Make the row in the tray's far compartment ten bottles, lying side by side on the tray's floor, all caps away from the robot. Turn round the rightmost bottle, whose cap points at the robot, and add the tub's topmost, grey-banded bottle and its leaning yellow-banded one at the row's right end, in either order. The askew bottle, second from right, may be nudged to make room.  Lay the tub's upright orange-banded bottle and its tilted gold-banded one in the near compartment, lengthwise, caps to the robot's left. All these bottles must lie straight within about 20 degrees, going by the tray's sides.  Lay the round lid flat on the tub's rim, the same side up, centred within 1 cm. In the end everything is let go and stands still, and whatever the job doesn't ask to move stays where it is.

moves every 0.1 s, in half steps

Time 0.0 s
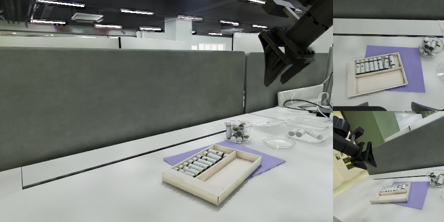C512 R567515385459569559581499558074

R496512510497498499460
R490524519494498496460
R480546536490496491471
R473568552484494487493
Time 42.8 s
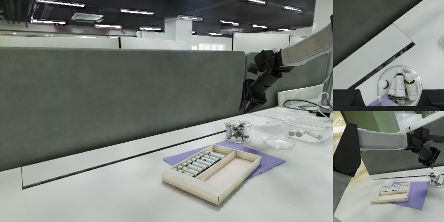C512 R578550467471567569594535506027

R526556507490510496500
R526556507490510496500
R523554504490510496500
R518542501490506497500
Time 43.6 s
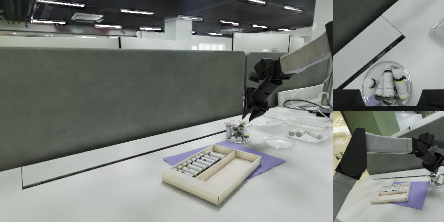C512 R582559467476572566595532499027

R493486503
R494488502
R494488502
R497488503
R497488503
R499488503
R499488503
R499488503
R499490503
R499488503
R499490503
R499490503
R499490503
R501490502
R501492502
R500492500
R494502511504498499500
R487510520506496498500
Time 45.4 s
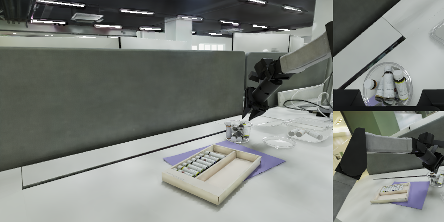C512 R582558468476571567595533499027

R485520532507496495500
R482536535506496493500
R482566531501496491500
R487596512492496490500
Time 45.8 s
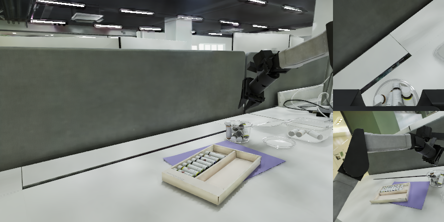C512 R579550475476562574594533503027

R491616499485496491500
R493614494484498492500
R492604497486498493500
R491596499488496492500
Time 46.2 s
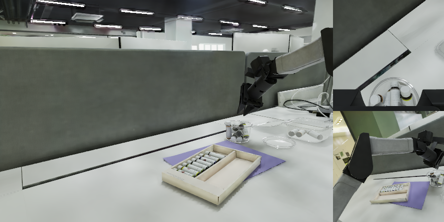C512 R579556476476564573595532503027

R488592498489496494500
R490590497491496493500
R491588495491498493500
R493586494489498494500
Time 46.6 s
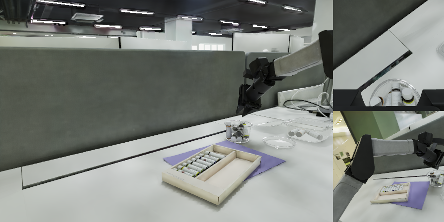C512 R578556477476563574595532503027

R496590489487498494500
R497592486484498493500
R497592486484498493500
R497592486484498493500
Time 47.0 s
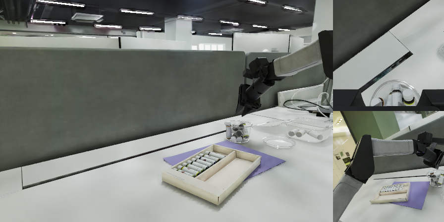C512 R577556477477563574595531503027

R497592486484496493500
R498586486485496495500
R499562487490498496500
R501530493495498498500
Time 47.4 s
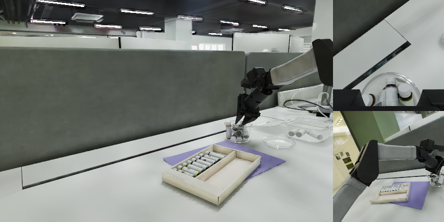C512 R578567476478567570596529502027

R498508494
R499504496
R499504496
R499504496
R499504496
R499504496
R499504496
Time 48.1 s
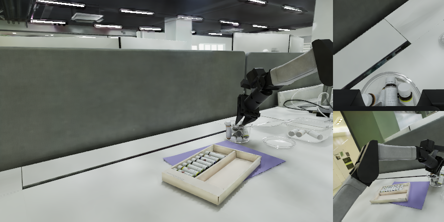C512 R578567476478568570596528503027

R499504496
hold
hold
hold
